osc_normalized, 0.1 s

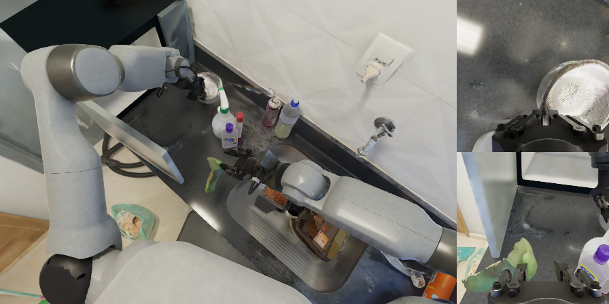R 377 92 178, 17 74 -65, 98 -17 6, 42. L 626 272 72, 29 -17 -94, 96 5 29, 9. Camera 123 -26 935, 34 14 -93, 37 -93 0

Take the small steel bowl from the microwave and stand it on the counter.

[0.000, 0.000, 0.000, 0.000, 0.000, 0.000, 0.07, 0.012, -0.007, -0.011, 0.000, -0.001, -0.016, 1.00]
